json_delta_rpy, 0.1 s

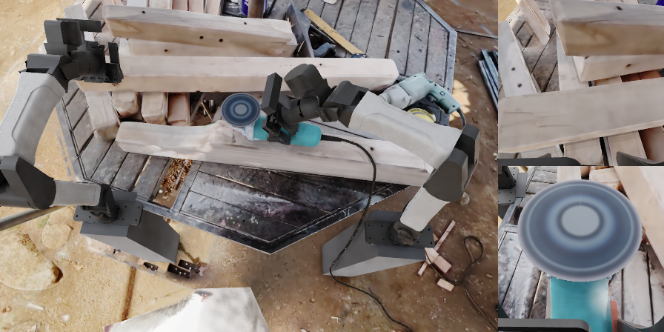R 222 -38 180, 13 69 -71, 99 -13 6, 65. L 339 442 214, 74 2 -67, 1 -100 -1, 74. Camera -214 6 901, 41 2 -91, 7 -100 1

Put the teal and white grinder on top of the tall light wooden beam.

{"right": {"position": {"x": 0.7, "y": -0.3, "z": 0.3}, "rotation": {"roll": 0.2, "pitch": 0.0, "yaw": -0.1}, "grip": 0.34}}
